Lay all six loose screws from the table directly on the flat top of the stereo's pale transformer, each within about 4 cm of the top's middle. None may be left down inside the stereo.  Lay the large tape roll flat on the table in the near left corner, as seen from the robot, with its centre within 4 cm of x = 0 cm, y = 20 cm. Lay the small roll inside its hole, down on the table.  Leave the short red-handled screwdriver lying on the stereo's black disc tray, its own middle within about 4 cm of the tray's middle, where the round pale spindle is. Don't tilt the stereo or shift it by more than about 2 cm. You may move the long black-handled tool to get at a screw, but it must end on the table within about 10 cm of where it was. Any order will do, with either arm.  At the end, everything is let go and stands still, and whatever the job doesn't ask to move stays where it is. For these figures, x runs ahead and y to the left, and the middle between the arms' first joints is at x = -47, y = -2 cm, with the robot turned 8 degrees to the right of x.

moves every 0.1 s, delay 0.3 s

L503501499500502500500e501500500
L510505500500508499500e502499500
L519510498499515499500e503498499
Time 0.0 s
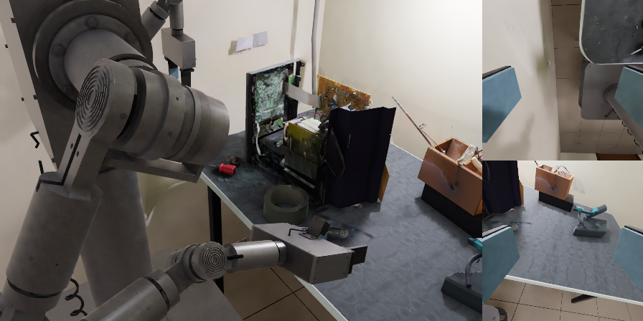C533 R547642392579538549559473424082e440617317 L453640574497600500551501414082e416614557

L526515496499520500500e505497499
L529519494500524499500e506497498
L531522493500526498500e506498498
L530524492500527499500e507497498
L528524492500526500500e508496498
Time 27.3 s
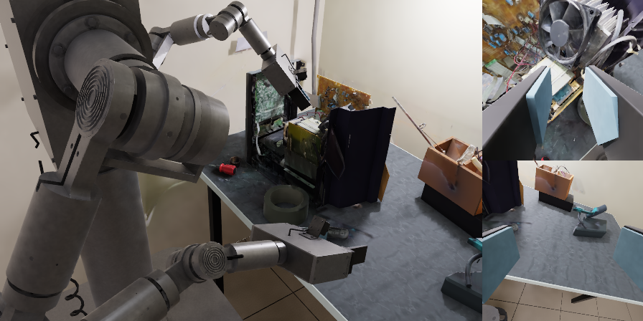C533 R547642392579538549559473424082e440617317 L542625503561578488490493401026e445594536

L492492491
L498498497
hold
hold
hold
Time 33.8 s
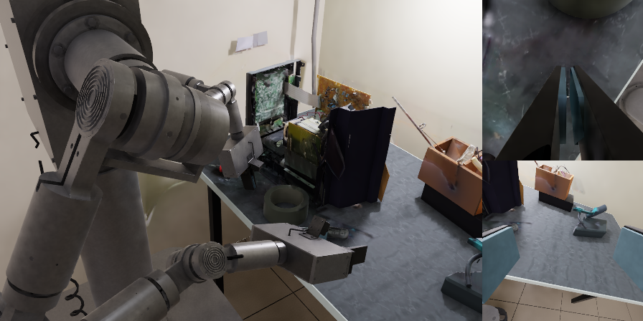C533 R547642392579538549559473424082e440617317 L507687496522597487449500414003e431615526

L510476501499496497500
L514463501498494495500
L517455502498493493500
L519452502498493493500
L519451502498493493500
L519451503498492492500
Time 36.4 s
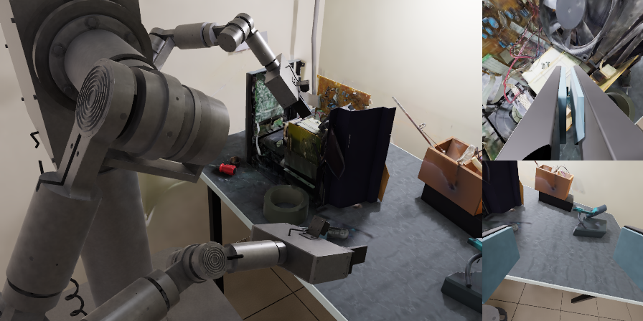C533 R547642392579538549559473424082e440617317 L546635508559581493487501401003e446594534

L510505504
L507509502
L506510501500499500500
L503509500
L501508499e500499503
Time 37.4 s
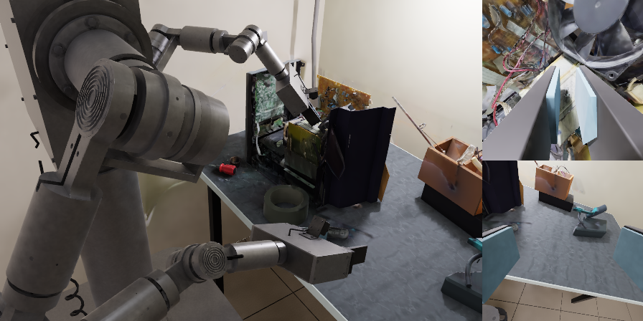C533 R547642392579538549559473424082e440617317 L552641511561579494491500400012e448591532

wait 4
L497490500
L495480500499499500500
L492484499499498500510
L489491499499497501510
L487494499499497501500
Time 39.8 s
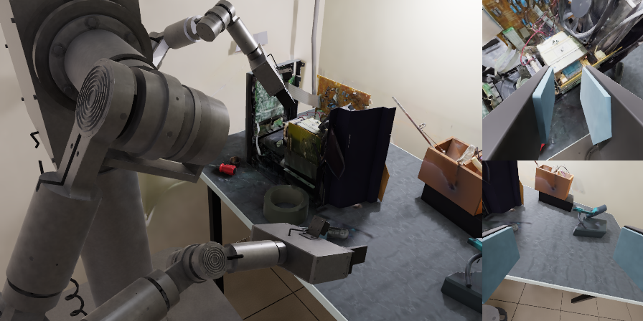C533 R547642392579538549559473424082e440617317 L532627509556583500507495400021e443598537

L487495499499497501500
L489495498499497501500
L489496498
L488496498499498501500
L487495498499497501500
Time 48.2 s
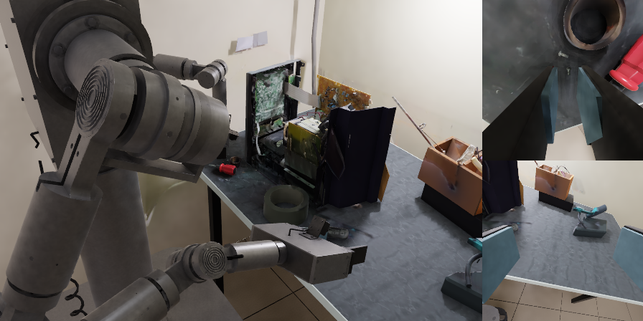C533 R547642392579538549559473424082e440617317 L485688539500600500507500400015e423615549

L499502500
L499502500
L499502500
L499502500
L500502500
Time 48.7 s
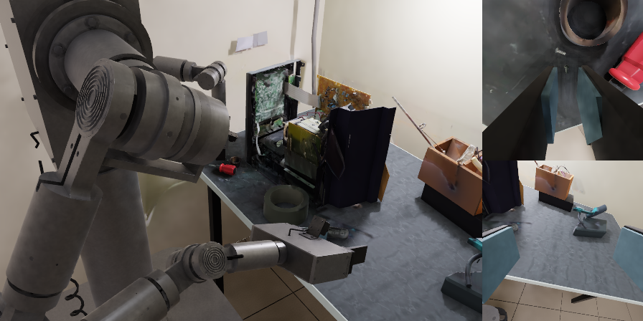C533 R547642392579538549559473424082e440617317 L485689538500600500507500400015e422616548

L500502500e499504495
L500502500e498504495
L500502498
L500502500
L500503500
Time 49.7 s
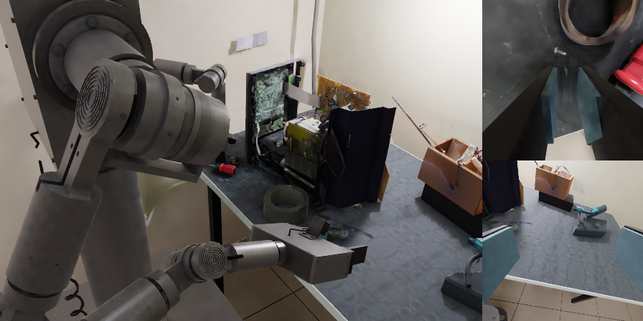C533 R547642392579538549559473424082e440617317 L485691539500600500508500400015e422617546

L500502500
L499502500
L499502500
L500502500
L500502500
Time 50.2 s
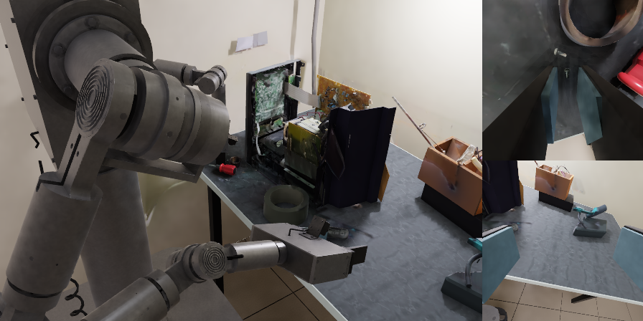C533 R547642392579538549559473424082e440617317 L485692539500600500508500400015e422617546

L500502500
hold
L500501501
L500502501
hold
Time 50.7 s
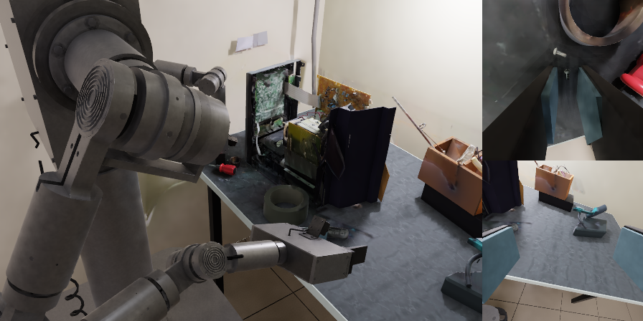C533 R547642392579538549559473424082e440617317 L485693539500600500508500400015e422617546

L500501500
L500502500
hold
hold
hold
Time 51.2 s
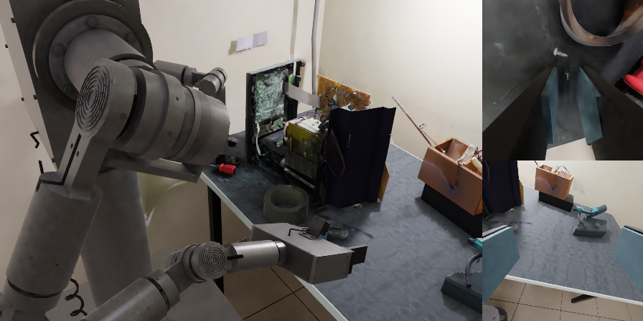C533 R547642392579538549559473424082e440617317 L485693539500600500508500400015e422617546

L500499500
L499498500
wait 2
L500501500500500500490
L500501500500499500490
hold
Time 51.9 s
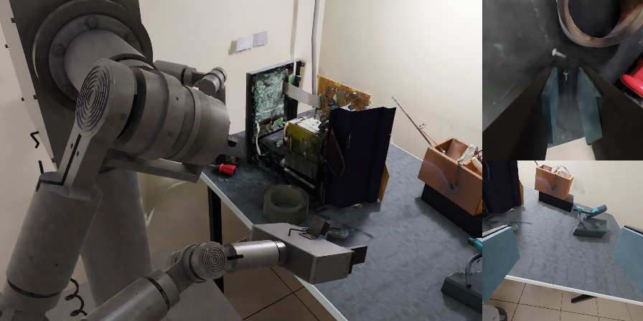C533 R547642392579538549559473424082e440617317 L485693538500600499507499400015e422617546

hold
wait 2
L500495500500500500496
L500489500
L501486500
L501484500500500499508
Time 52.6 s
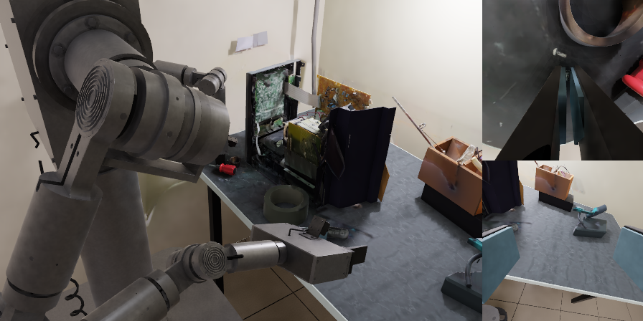C533 R547642392579538549559473424082e440617317 L484693538500600500508500400003e422617546

L501491500
hold
hold
hold
L505488493500501498500
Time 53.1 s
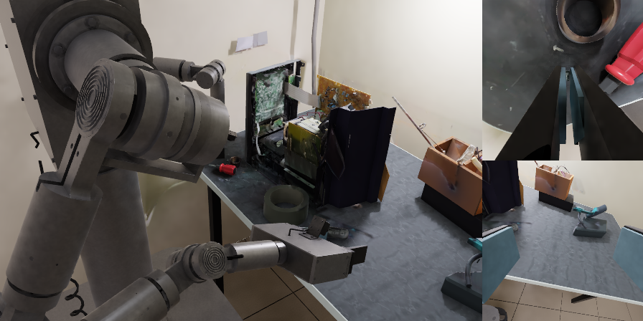C533 R547642392579538549559473424082e440617317 L484687538500600499507499400003e422617547

L510477485500501496500
L515468477500502494500
L518461471500503493500
L519459470500502492500
L520458470500502491500
L520458470500503492500
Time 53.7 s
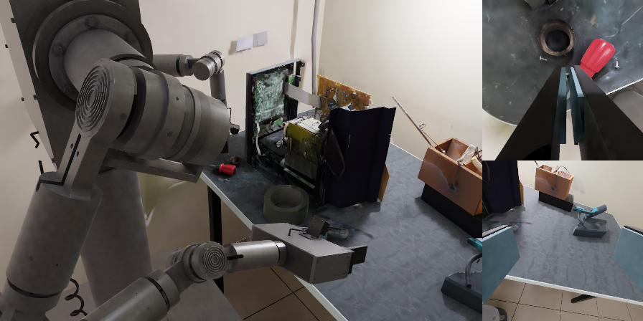C533 R547642392579538549559473424082e440617317 L489677531507600499506499400003e424616545

L519458470500503492500
L521458471500503491500
L522459471500503491500
L525464477500502492500
L527470483500502492500
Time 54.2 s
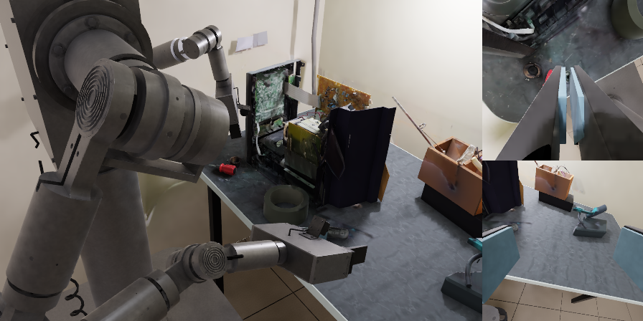C533 R547642392579538549559473424082e440617317 L499654514522598499501498400003e431612538

L522480491500502494500
L515489497500501497500
L513493499500501497500e506490506
L513494499500501497500e505490507
L512496502501501498500
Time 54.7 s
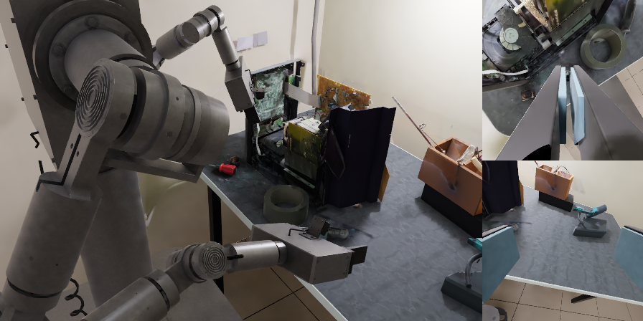C533 R547642392579538549559473424082e440617317 L511638505535594498497498400003e439605532

L513497502501501498500
L513497503500500497500
L513497503
L513498503500501498500
L513498504
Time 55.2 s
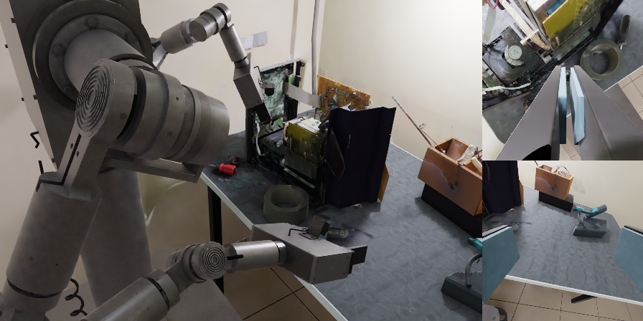C533 R547642392579538549559473424082e440617317 L518636505539592497495499400003e442601534

L512500505500501498500
L512500505500501497500e502494507
L512501505e503493507
L512501506501500498500
L512500506
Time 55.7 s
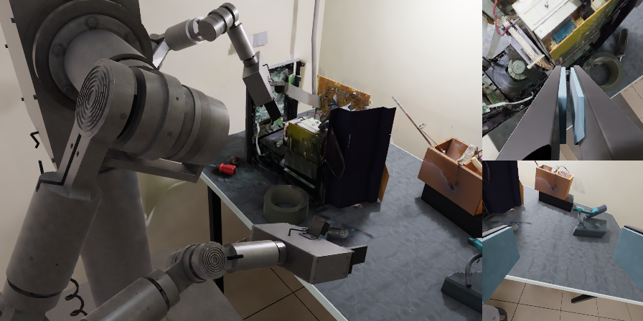C533 R547642392579538549559473424082e440617317 L525635506543590496493498400003e443598534

L512501505500501498500
L513500505
L512500505500500498500
L512500505
L512501505500501498500
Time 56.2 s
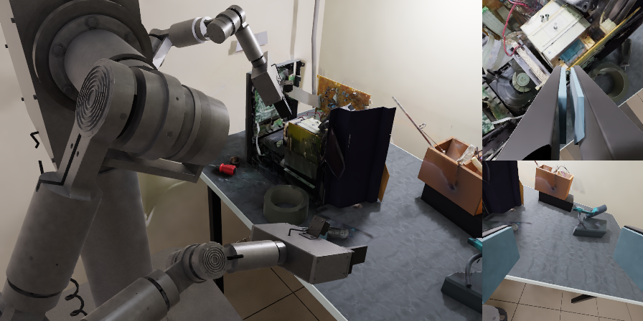C533 R547642392579538549559473424082e440617317 L532636509547588496492499400003e445595536

L513500505
L512501505500500498500
L512501505
L512502505500501499500e504491503
L512503504500501498500e503491503
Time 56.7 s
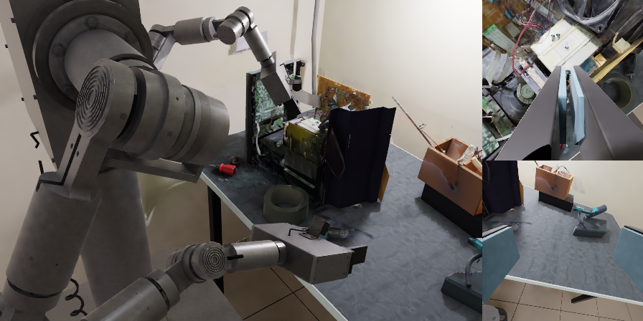C533 R547642392579538549559473424082e440617317 L539636512550587495492499400003e446592536

L511505505
L508508503
L506510500
L504510500
L502508500
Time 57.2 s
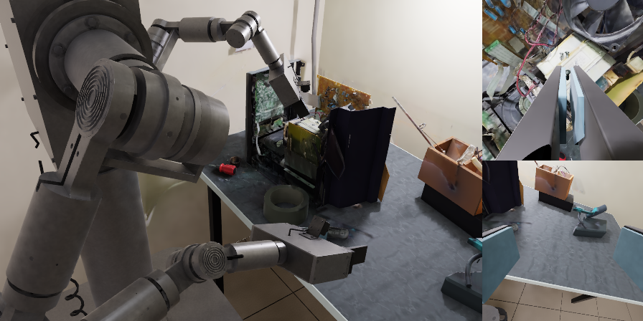C533 R547642392579538549559473424082e440617317 L545639514552585495491500400003e448589536

L501504500500500499514
L500501499500500499508
hold
hold
hold
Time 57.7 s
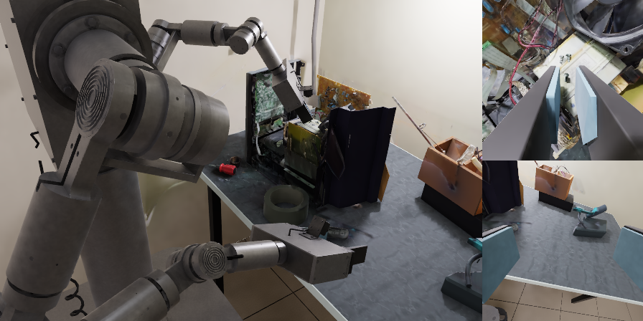C533 R547642392579538549559473424082e440617317 L547642514553585495491500400012e448589534

hold
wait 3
L499491500
L498481499500499498500
L493480495500496493540
L487483492499493489540
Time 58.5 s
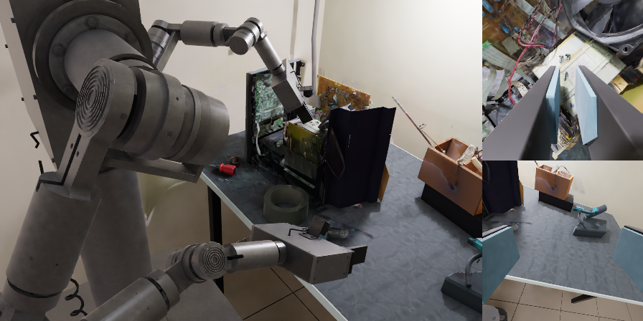C533 R547642392579538549559473424082e440617317 L547641514553585495491500400012e447591535

L484488491498493489530
L484488490498493488511
L487491492499494490500
L489494492499496493500
L494496496499498496500e491515489
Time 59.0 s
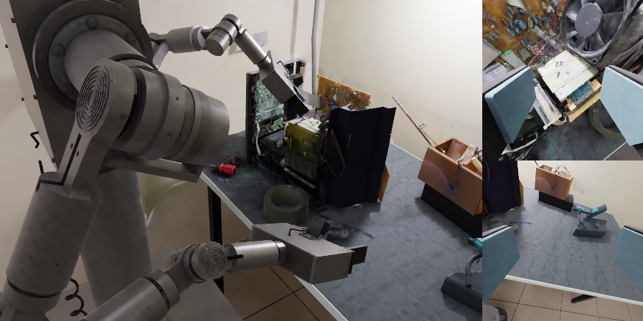C533 R547642392579538549559473424082e440617317 L542631511567574500502498400057e441600538

L498501498e496509491
hold
hold
hold
L492511501499497501500e494507498
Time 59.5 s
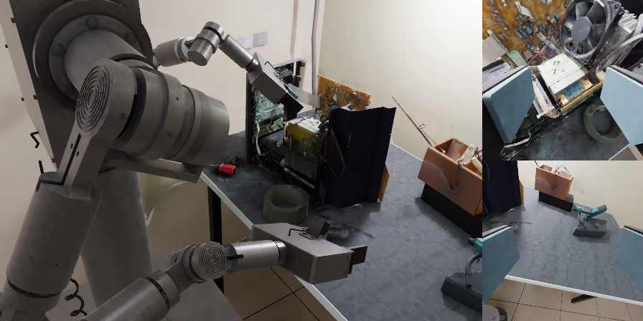C533 R547642392579538549559473424082e440617317 L538628509573568503507497400057e435609535

L471537502496492504500e478525495
L447561502493487508500e461540490
L433568499491484510500e450543486
L434559495492485508500e451537485
L454538495495490505500e465523490
L482515497498497503500e487508496
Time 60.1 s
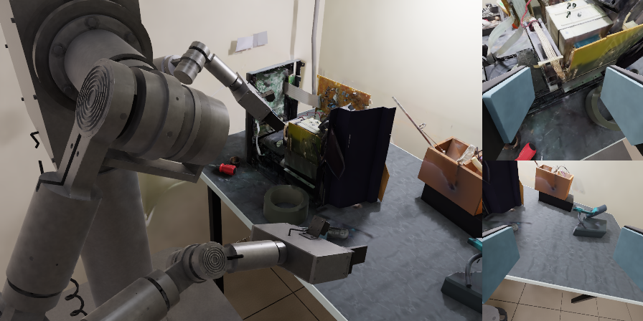C533 R547642392579538549559473424082e440617317 L522646510567574508523490403057e425619533

L498502500
hold
hold
hold
L498514517502496500500e491504503
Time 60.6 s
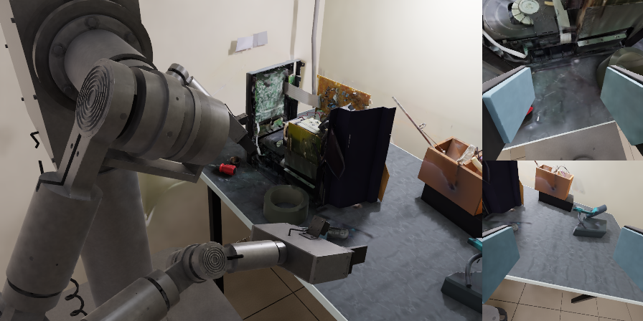C533 R547642392579538549559473424082e440617317 L506660509560579511535486407058e411629529

L489546556507489500500e473510511
L475567582512486502500e460513517
L472555566511491504500e468508514
L486523527504497502500e486503506
L497504505
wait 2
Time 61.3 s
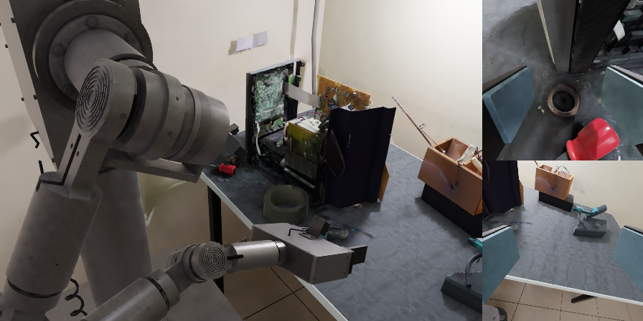C533 R547642392579538549559473424082e440617317 L499682537556577532549500413058e400633535

hold
L500505500
L500510500
L500507500e497504486
L500506500e496504484
L500509498
L500509499
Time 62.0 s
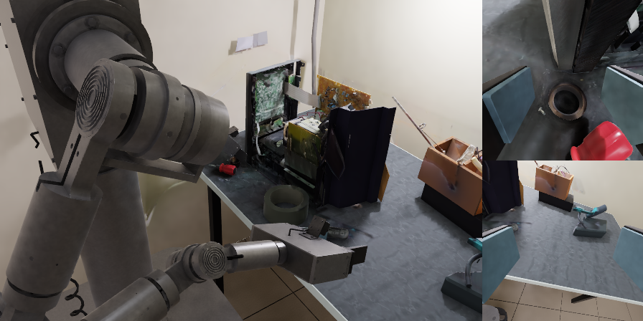C533 R547642392579538549559473424082e440617317 L499684538556576532549500413058e399633534

L500507500
L499506500
L499506500e498502492
L500506500e499502492
L500504500
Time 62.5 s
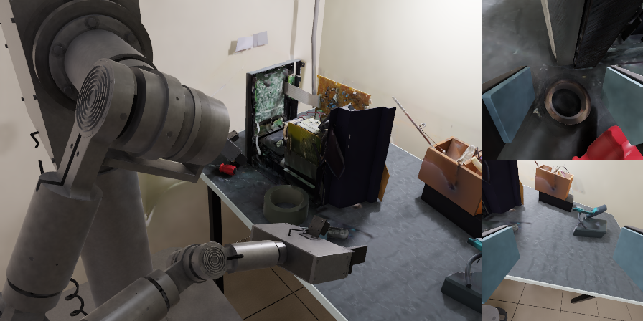C533 R547642392579538549559473424082e440617317 L500688537556577532550500413058e398634530

L500501500500500500471
L500500500500500500471
L500500500500500500486
L500500500500500500490
L500500500500500500490
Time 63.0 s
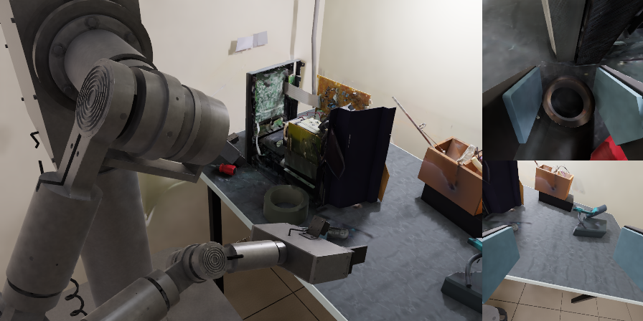C533 R547642392579538549559473424082e440617317 L499690537556577532550500413041e397634529

L500500500500500500490
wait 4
L500491500
L500482500
L500488500
L500498500
hold
hold
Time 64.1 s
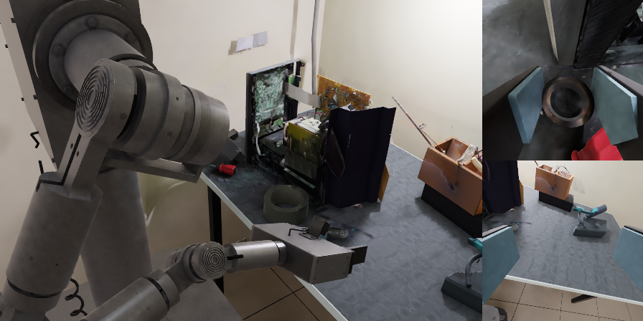C533 R547642392579538549559473424082e440617317 L499686537556577532550499413039e397634528

hold
L499499500e499501497
L496499502499501500490e493503491
L491499507497501500490e486505484
L484499513e480506478
L478500519e477506475
L472502525e475504474
